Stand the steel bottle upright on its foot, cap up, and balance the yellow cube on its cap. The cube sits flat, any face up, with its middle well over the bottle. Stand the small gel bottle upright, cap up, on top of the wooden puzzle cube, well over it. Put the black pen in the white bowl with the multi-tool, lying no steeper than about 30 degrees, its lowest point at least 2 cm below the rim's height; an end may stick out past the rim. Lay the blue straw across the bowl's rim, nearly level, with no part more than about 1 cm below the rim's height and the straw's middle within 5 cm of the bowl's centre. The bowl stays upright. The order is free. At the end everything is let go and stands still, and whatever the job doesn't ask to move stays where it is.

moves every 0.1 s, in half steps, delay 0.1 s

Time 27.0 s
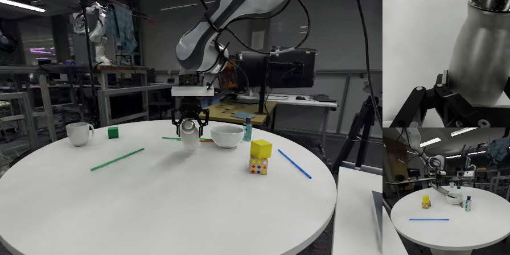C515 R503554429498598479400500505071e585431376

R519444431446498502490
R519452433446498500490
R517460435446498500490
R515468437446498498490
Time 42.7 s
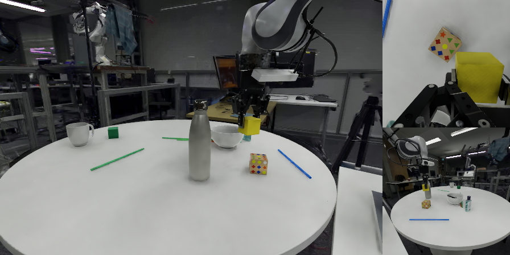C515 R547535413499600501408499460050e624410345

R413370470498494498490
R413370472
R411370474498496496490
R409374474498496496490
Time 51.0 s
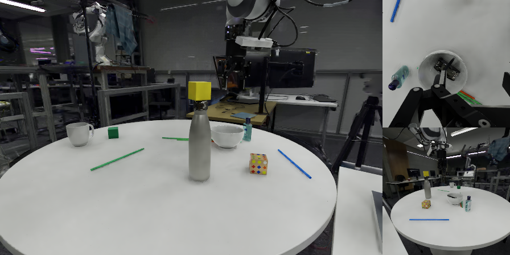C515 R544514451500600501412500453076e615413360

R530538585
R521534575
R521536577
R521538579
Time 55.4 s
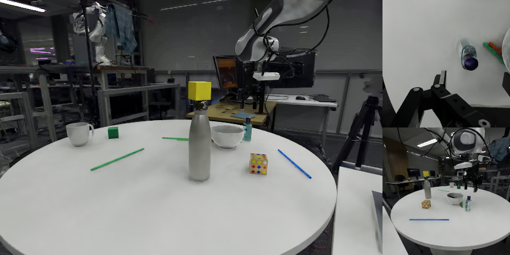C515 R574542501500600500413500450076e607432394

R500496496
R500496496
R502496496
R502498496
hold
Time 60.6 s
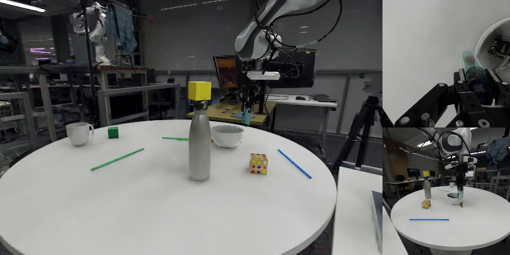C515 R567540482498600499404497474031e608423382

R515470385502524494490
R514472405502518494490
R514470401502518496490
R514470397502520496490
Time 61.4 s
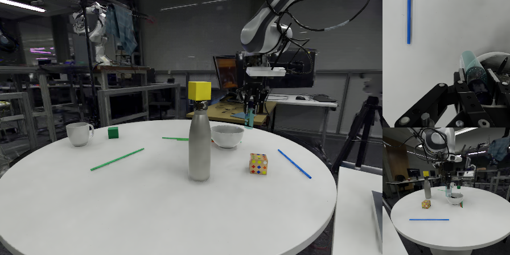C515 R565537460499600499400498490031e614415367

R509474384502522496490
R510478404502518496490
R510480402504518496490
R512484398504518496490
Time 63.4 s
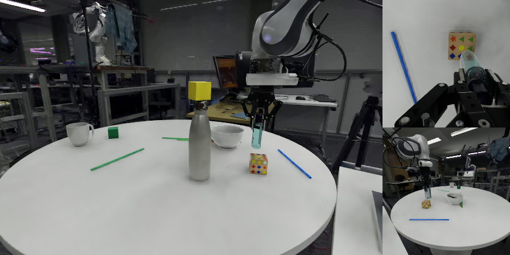C515 R560543420499600499402500518031e625410348

R513508469
R513508471
R513506473
R511504474
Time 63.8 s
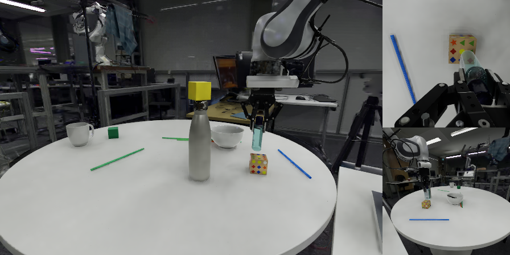C515 R560545418499600499402500519031e625410348

R511500476
R511500478
R511498478
R511498480
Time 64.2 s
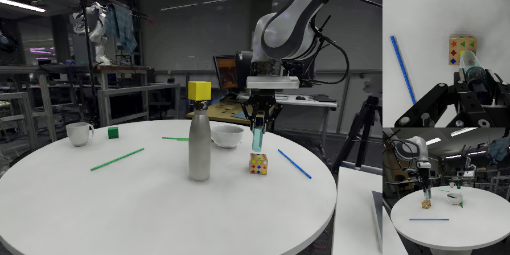C515 R560545418499600499402500519031e625410347

R511498482
R511494488
R508494494
R506496500
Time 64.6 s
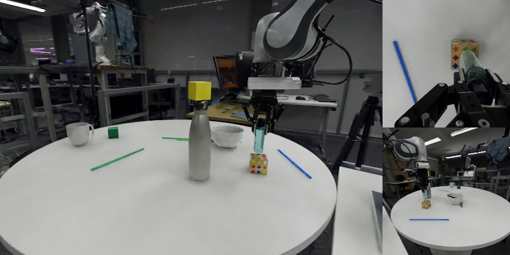C515 R561545415500600499402500520031e626410346

R504498502
hold
hold
hold
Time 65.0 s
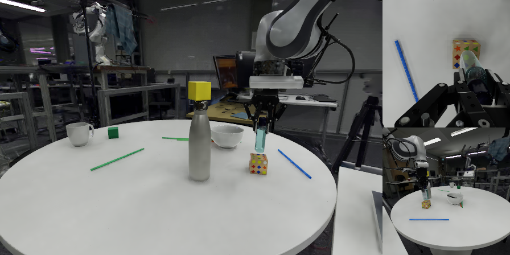C515 R562545415500600500402500520031e627410345

hold
hold
hold
hold
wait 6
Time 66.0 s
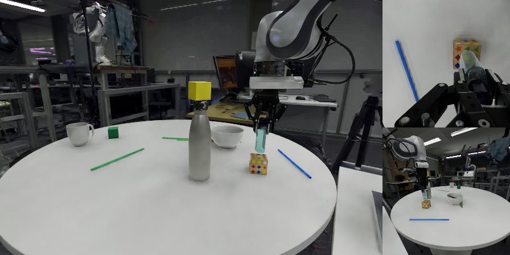C515 R562545415500600500402500520031e627410345

R498498502
R498498502
hold
hold
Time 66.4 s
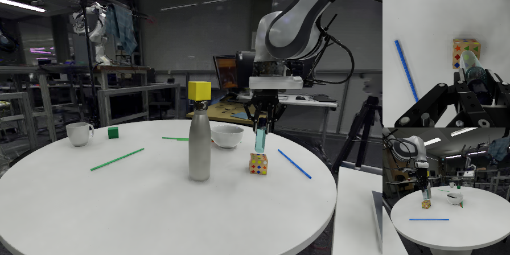C515 R562545415500600500402500520031e627410346

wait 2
R498510500
R496520498
R494524500
R492524500
R492522502
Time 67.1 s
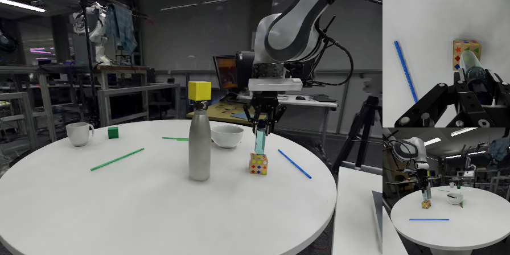C515 R562547415501600499402501520031e625410347

R492516502
R494512502
R494510502
R494508502
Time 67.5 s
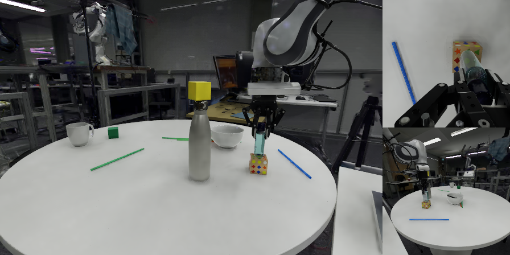C515 R561549415501600499402501519031e624410349

R494506502
R494504500502502502529
R494504500502502502529
R496504500502502502530
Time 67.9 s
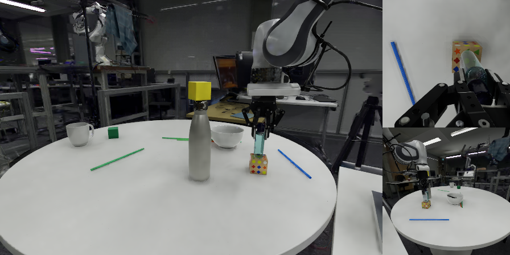C515 R561550415501600500402501519038e623410349

R496504498502502502522
R498504496500502500512
R500504496
R500502496
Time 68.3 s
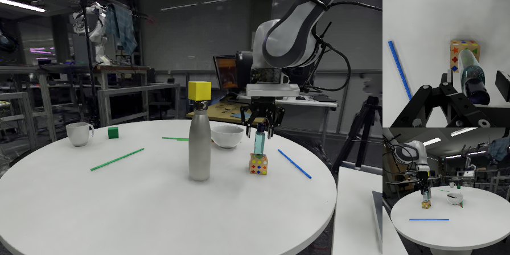C515 R560550416500600500402500520060e623410349

hold
hold
hold
hold
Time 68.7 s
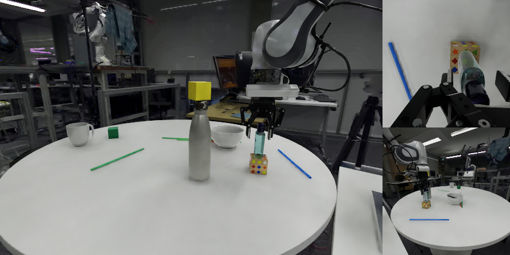C515 R560550415501600500402500520060e623410349

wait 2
R502476500
R502452498
R504408502500498500500
R508370502
R523376527500494500518
R540400550500490500518
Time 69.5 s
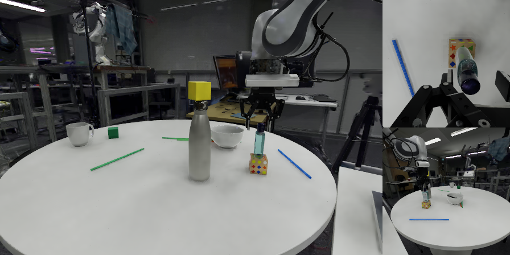C515 R559538416500600500402500520062e628410345

R551434560500488500515
R559480569498488498506
R559514573498488496500
R557536575498486494500
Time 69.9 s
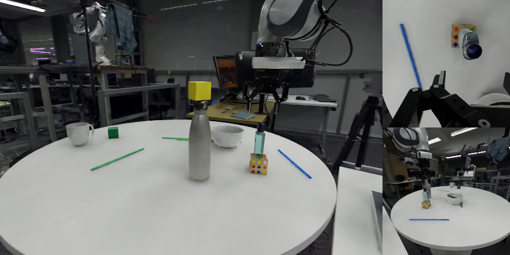C515 R565532424498600501402498518078e632410341

R539532560498488494500
R539544560500488496500
R541550560500488496500
R551560566500486496500
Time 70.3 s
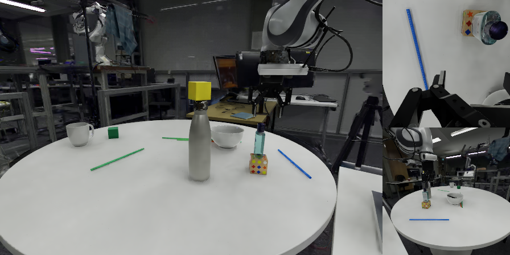C515 R571538431499600500401499514078e629410347

R542546554500488496500
R544552546500488498500
R546560538500488498500
R555570534500488498500
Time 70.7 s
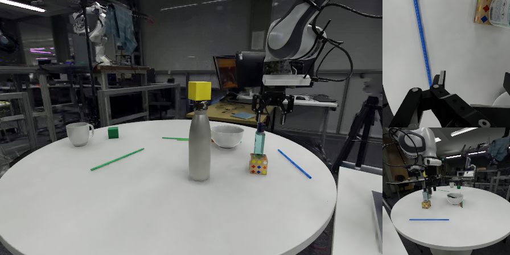C515 R578546437500600500401500510078e625411354

R543556526500490500500
R544562512500492500500
R544566502500490500500
R552574494500490502500
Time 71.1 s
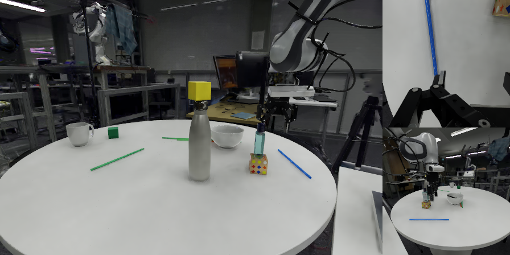C515 R583554439501600501400501508078e621412359

R542558496500492502500
R546560492500492502500
R547562488500492500500
R549566484500492500500
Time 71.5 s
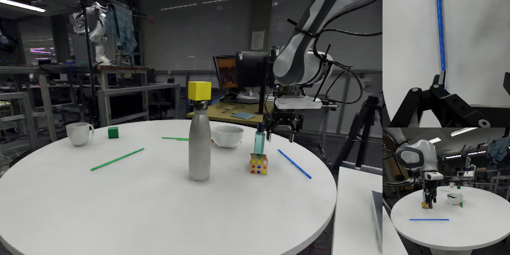C515 R590564437500600500400500505078e618414365

R541554486500492500500
R536548490500492500500
R530542491500492500500
R528536493500494502500
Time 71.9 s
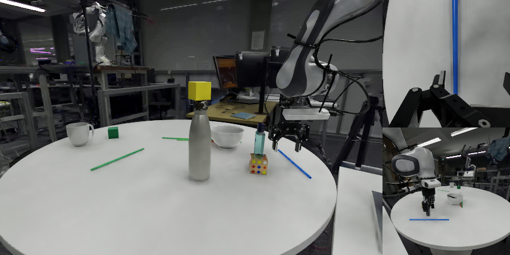C515 R594571435501600500400501503078e615415369

R524532493500494502500
R518522497
R516518499
R514516499
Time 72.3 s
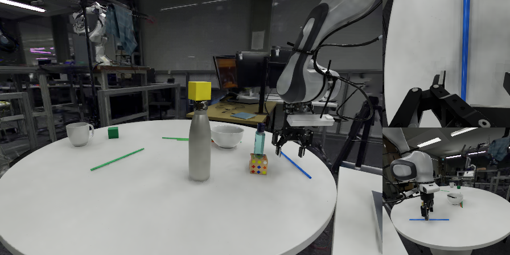C515 R597575433500600500400500502078e614417372

R514518499
R514514499
R512514499
R512512501
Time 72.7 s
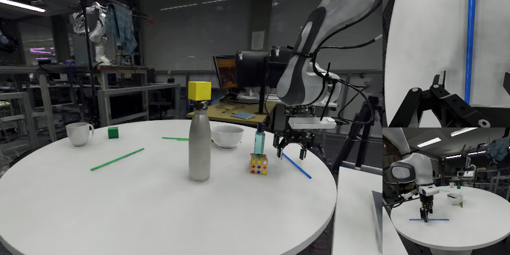C515 R598578433500600500400500502078e613418374

R510510500
R510510500502494500500
R510508500
R508504502
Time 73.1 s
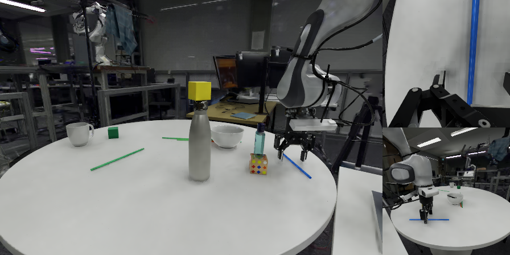C515 R599579432500600500400500501078e613418375

R508502502
R506502502
R506500502
R506500502
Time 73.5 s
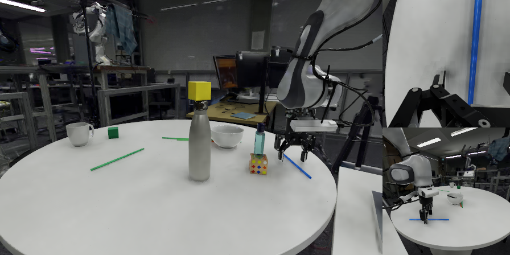C515 R599579432500600500400500500078e612418376

R504500502
hold
hold
hold
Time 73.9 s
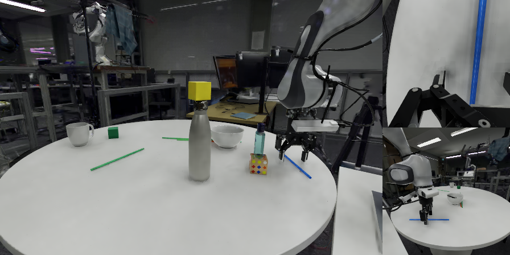C515 R600579433500600501400500499078e613419376

hold
R500500500498500500460
R500500500500500500460
R500500500500500500460
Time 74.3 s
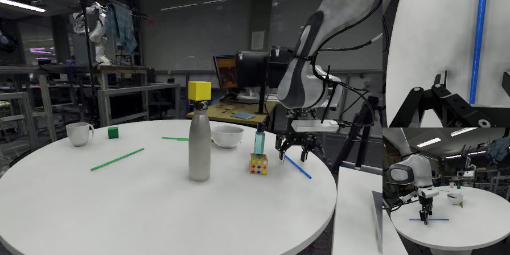C515 R600579433500600501400500499064e613418376

R500500500500500500460
R500500500500500500460
R500500500500500500460
R504502498498502500466
